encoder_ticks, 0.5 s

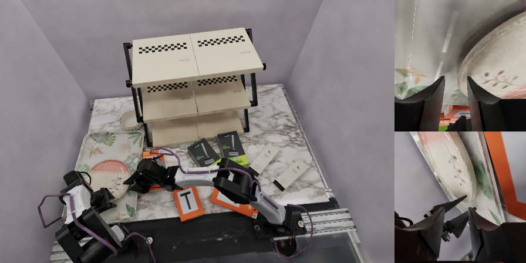R joints 67 132 95 2 1 100, 218 287 72, 32 74 -59, -40 -45 -79, 33. L joints 35 70 35 -50 3 -76, 165 373 28, 8 1 -100, 93 35 8, 32. Camera -140 20 962, 55 -4 -83, -10 -99 -2
2809,3553,3126,2067,2054,3191,33,2444,2848,2445,1476,2081,1185,32

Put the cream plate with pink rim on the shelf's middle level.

2809,3553,3126,2067,2054,3191,33,2447,2851,2447,1501,2085,1203,0
